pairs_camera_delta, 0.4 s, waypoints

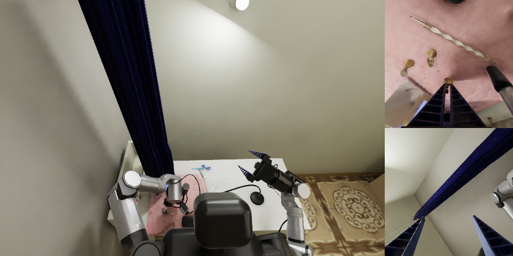R 245 145 880, -84 -55 0, -55 83 5, 84. L -123 454 1166, -11 58 81, -73 51 -46, 10. Camera 1184, -1 -68 -73

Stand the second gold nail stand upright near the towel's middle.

R: position x=+0 y=+0 z=+0 grip=+1 | L: position x=+10 y=-6 z=+5 rotation rx=-0.6 ry=-10.6 rz=-13.5 grip=-4
